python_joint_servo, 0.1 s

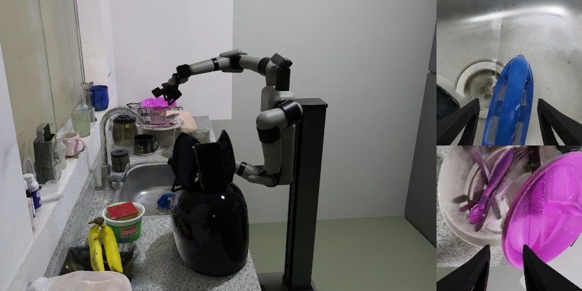R joints -83 61 -70 -89 17 75 -41, 520 -454 263, 24 -47 -85, 49 -69 53, 32. L joints 19 -4 -31 -121 -3 67 18, 497 -24 -27, 65 -16 -75, -23 -97 1, 57. Torso joints 652. Base. Camera 483 1761 821, -10 -93 -34, -99 10 0
right.servo_j([-1.441, 1.056, -1.227, -1.546, 0.301, 1.307, -0.723])
right.gripper.move(0.032)
left.servo_j([0.325, -0.074, -0.542, -2.104, -0.044, 1.172, 0.317])
left.gripper.move(0.057)
torso.move(0.652)
base.move(0.000, 0.000, 0.000)

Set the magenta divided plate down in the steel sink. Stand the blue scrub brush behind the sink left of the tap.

right.servo_j([-1.448, 1.069, -1.235, -1.546, 0.304, 1.299, -0.720])
left.servo_j([0.325, -0.075, -0.544, -2.093, -0.044, 1.167, 0.324])
left.gripper.move(0.058)
